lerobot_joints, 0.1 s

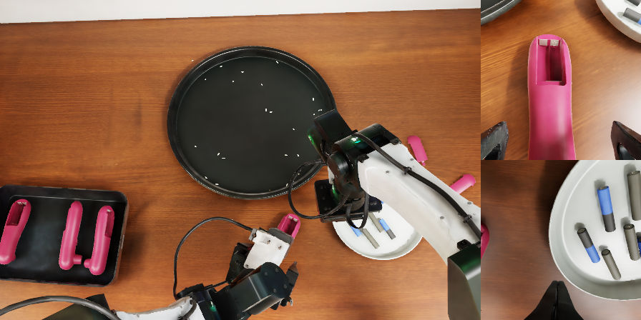R joints 26 101 69 -64 0 21, 259 -120 84, -8 -4 -100, 10 -99 3, 0. L joints -62 84 18 18 -20 -28, 185 0 42, 57 -42 -70, -49 -87 12, 72. Camera 29 37 925, 37 3 -93, 0 -100 -3
{"right_j1.pos": 26.2, "right_j2.pos": 100.9, "right_j3.pos": 68.6, "right_j4.pos": -63.5, "right_j5.pos": 0.1, "right_j6.pos": 21.2, "right_grip.pos": 0, "left_j1.pos": -62.3, "left_j2.pos": 84.1, "left_j3.pos": 18.4, "left_j4.pos": 18.3, "left_j5.pos": -19.8, "left_j6.pos": -28.3, "left_grip.pos": 76}

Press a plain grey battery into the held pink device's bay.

{"right_j1.pos": 11.0, "right_j2.pos": 84.6, "right_j3.pos": 51.7, "right_j4.pos": -48.4, "right_j5.pos": -0.6, "right_j6.pos": -8.2, "right_grip.pos": 14, "left_j1.pos": -62.3, "left_j2.pos": 84.1, "left_j3.pos": 18.4, "left_j4.pos": 18.3, "left_j5.pos": -19.8, "left_j6.pos": -28.3, "left_grip.pos": 76}
